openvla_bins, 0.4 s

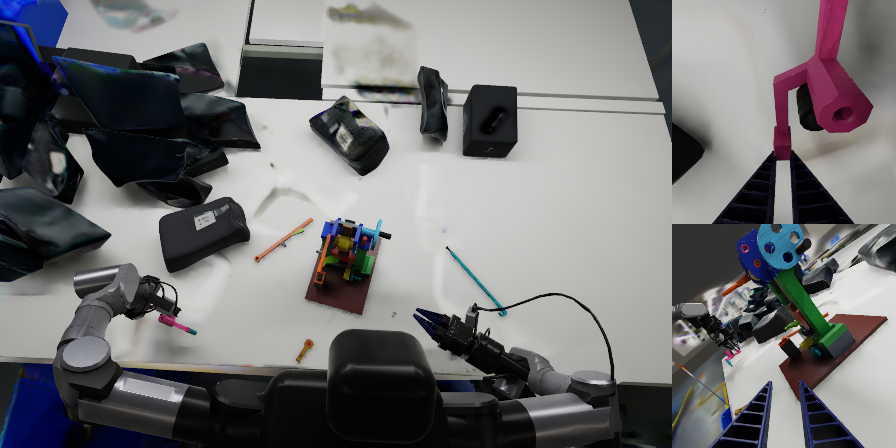R 227 247 1155, -82 -53 20, 45 -38 81, 27. L -533 234 1223, 1 39 92, -38 85 -36, 15. Camera 1298, 2 -38 -93

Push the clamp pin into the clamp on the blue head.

163 145 148 139 169 65 65 129 115 124 128 128 128 0
